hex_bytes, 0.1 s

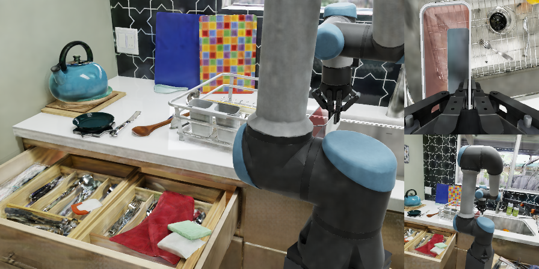R 372 397 949, 12 99 4, 86 -8 -50, 3. Camera 749, 0 43 90, 100 0 0

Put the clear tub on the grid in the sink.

8877D193F8818027E0FFF
